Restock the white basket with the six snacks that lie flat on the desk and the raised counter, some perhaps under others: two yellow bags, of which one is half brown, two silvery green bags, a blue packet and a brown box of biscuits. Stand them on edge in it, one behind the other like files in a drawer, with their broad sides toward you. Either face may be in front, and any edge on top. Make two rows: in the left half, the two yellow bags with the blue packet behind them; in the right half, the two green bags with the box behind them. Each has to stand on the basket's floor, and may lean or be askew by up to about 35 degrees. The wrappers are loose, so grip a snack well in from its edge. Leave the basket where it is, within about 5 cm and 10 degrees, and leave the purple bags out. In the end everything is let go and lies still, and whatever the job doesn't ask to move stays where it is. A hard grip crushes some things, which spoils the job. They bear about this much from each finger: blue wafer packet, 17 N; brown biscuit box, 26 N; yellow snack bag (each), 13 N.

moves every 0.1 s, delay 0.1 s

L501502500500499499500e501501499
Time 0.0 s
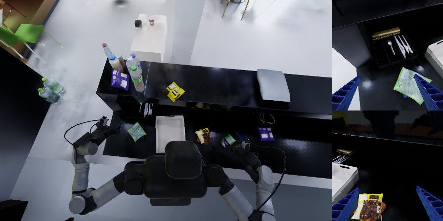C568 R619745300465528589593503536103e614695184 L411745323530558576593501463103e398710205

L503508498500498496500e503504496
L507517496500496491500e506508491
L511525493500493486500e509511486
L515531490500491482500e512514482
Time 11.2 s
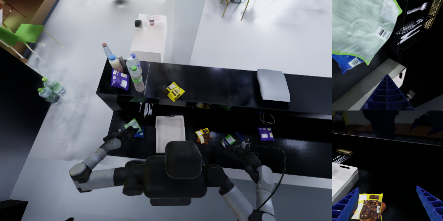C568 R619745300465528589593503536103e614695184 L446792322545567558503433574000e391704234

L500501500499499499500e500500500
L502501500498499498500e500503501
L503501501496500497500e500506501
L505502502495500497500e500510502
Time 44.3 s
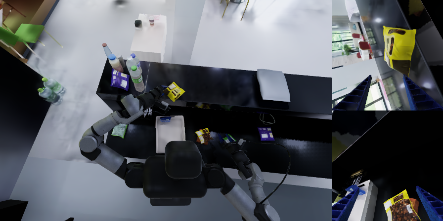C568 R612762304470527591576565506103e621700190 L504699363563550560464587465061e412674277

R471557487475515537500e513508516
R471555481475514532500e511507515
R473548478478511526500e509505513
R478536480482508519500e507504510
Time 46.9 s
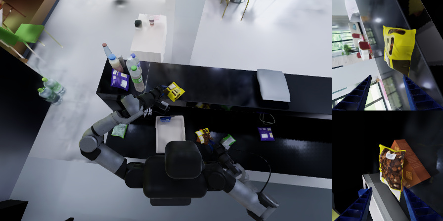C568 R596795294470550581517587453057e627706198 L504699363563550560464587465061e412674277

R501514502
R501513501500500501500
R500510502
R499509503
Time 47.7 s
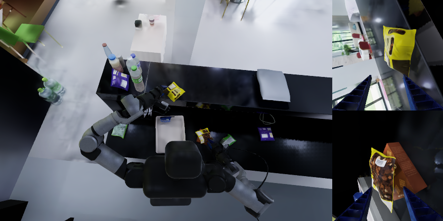C568 R596802298470550581517586453057e628714201 L504699363563550560464587465061e412674277

R494500512
R494500512
R495500511
R495500511
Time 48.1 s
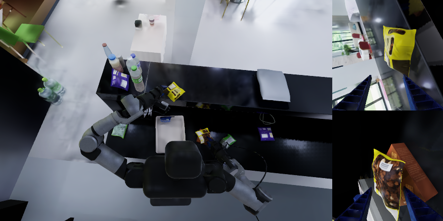C568 R594802303470550581517586453057e629717203 L504699363563550560464587465061e412674277

R495500511
R494500512
R496502506500500501495
R498503501500500501495
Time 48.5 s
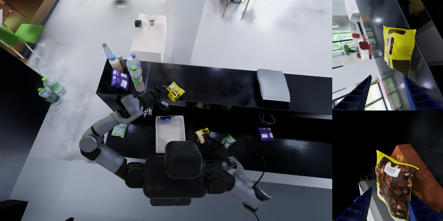C568 R593802307470550581517587453055e629719205 L504699363563550560464587465061e412674277

R500504498500500500493
R500503498500500500493
R500504498500500500493
R501504498500500500493
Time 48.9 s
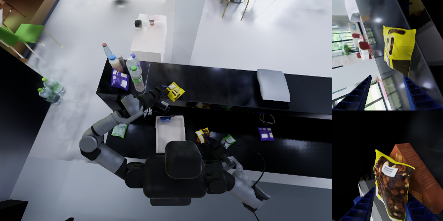C568 R593804306470550581517586453045e629720205 L504699363563550560464587465061e412674277

R501504498500500500493
R500504498500500500493
R500503498500500500493
R500502498500500500493
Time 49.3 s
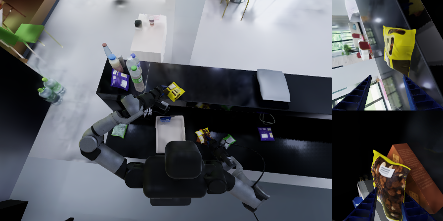C568 R593805306470550581517587453036e629720205 L504699363563550560464587465061e412674277

R500502499500500500493
R500502499500500500493
R500502499500500500493
R500502499500500500493
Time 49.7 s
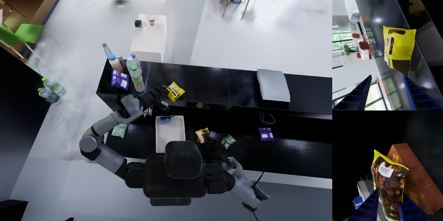C568 R593805306470550581517587453031e629720205 L504699363563550560464587465061e412674277

R500502499499500500495
R500501499499500500495
R501498498499500500506
R501494498
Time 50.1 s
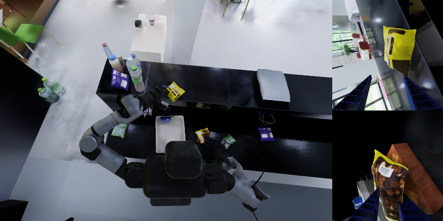C568 R593805306470550581517587453030e629719205 L504699363563550560464587465061e412674277

R502487497
R501481497
R497480501502494495500
R493482504503488490500
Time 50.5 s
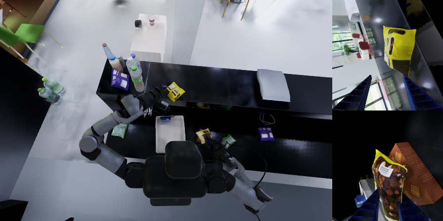C568 R593800304470551580519586452029e630715205 L504699363563550560464587465061e412674277

R490483507504485488500
R488484507504485488500
R491490505503491493500
R496495503501497499500
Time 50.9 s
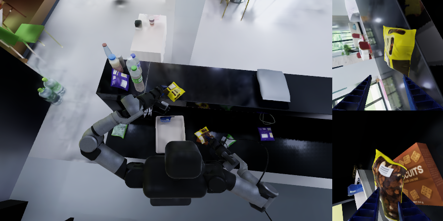C568 R590795306464554576540583461029e633708209 L504699363563550560464587465061e412674277

R499498501
R499497502
R499497502
R499497502
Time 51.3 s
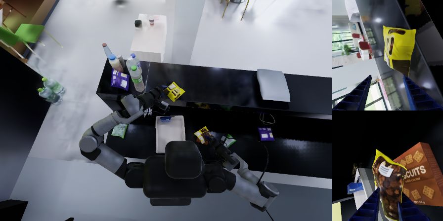C568 R590795306463554576541583462029e634707210 L504699363563550560464587465061e412674277

R499498501
R499499501
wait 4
R495497504501499499500e499504499
R482491516504497497500e499513502
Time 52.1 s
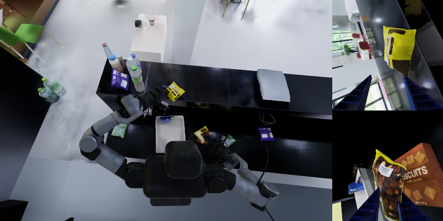C568 R589794306462554576542583462029e634709211 L504699363563550560464587465061e412674277

R464481530509495496500e500524507
R446472535511491496500e499532514
R433465531511486495500e499535520
R426460523511483494500e497537523
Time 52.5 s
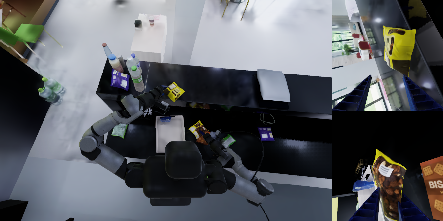C568 R574787317459548578550583476029e634717214 L504699363563550560464587465061e412674277

R424459512511481494500e495536525
R435461504510483496500e496527524
R463478499506489497500e497515515
R484490499503495499500e498506506
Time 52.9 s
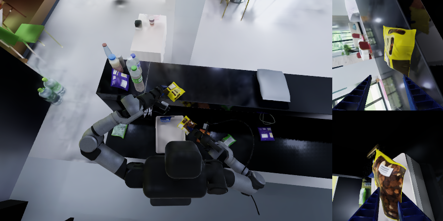C568 R548773322445542572560580500029e632729223 L504699363563550560464587465061e412674277

R497498500
hold
hold
hold
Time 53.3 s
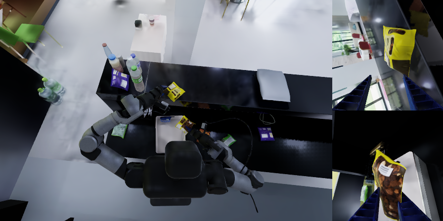C568 R546771322443541571560580502029e632730225 L504699363563550560464587465061e412674277

R499501501e499503501
R497503503500499497500e499505506
R494506505500496494500e498509514
R490506508500494492500e498511522
R487508509500492490500e496512529
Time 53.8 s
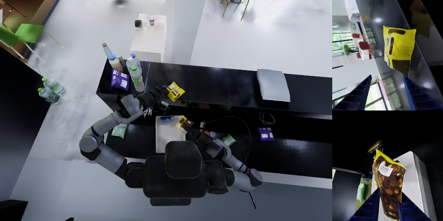C568 R544773323443546568566575505028e631733231 L504699363563550560464587465061e412674277

R483507509500489488500e495512536
R482507507500486485500e493511541
R481505505501484483500e491508545
R480504502502482482500e489504548
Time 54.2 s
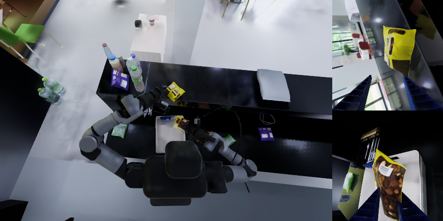C568 R538776326442556559577562517028e629736244 L504699363563550560464587465061e412674277

R482502499502480481500e487499550
R486500497502479480500e485495550
R490498497503478479500e484490548
R494496496503479479500e483487544
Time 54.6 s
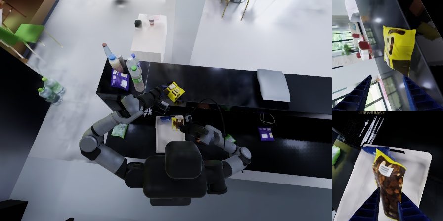C568 R531777324447574542582534546028e623735265 L504699363563550560464587465061e412674277

R499494496503481480500e483485539
R502493496503483482500e485484532
R504493498503486485500e488485525
R504494499502489489500e491488518
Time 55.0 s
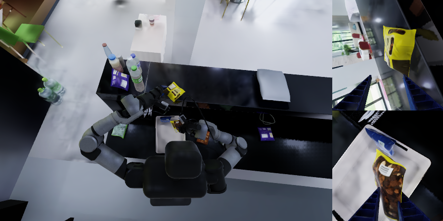C568 R532775322458585533574511566028e618730279 L504699363563550560464587465061e412674277

R503497499501493494500e494493510
R501499500500498497500e497498504
hold
hold
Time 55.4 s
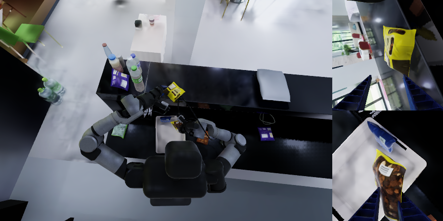C568 R533774322462587532571506570028e616727282 L504699363563550560464587465061e412674277

hold
hold
R495504500500498500500e496502503
R482511502500492497500e482505513
R466520503500485492500e463507527
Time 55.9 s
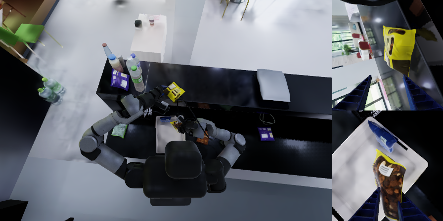C568 R531775322462587530569505572028e613728284 L504699363563550560464587465061e412674277

R454529501501478487500e445506535
R449535498503472482500e432500536
R453536498507470476500e424493532
R463532501511470473500e423488524
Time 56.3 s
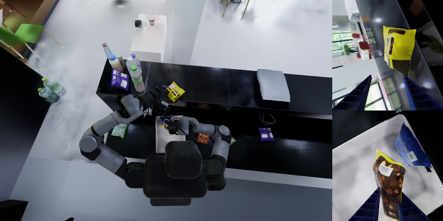C568 R512787322472593522540491591028e591729296 L504699363563550560464587465061e412674277

R473524504513472474500e431485514
R484516508512478478500e446486507
R492508508509487485500e466490502
R499502505504496494500e486496500
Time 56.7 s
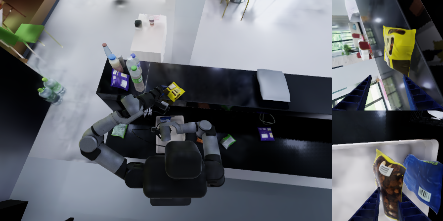C568 R502796323494595531499469595028e566725303 L504699363563550560464587465061e412674277

R501500502
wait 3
R500501501
R500502500
R500503499
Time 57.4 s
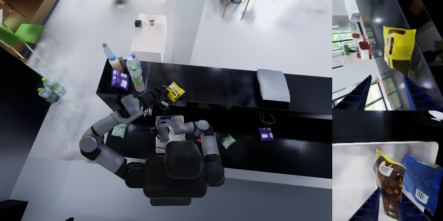C568 R502797324497594533496467594028e564723303 L504699363563550560464587465061e412674277

R500504499e498490503
R500504499e497488504
R501503501
R501504499
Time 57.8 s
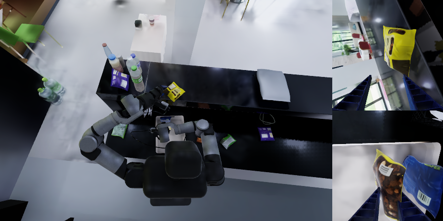C568 R502798324496594533496467594028e563722303 L504699363563550560464587465061e412674277

R500504499
R500503499
R499504499e497493502
R499504499e496492502
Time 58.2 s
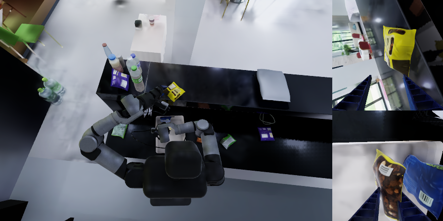C568 R502799323496595532496467594028e563721303 L504699363563550560464587465061e412674277

R501503501
R501504500
R500504499
R500503499
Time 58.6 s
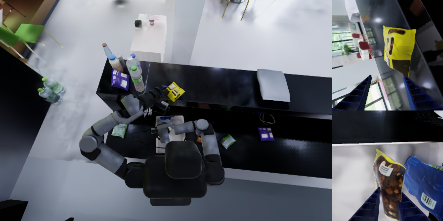C568 R502800323497594533496467594028e563720304 L504699363563550560464587465061e412674277

R500503499
R500504499
R499505498
R500505498500500499506
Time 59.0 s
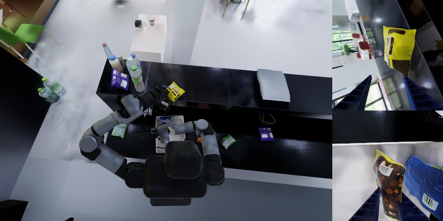C568 R502801323496594533496467594028e563720304 L504699363563550560464587465061e412674277

R500505498
R500500500
hold
hold
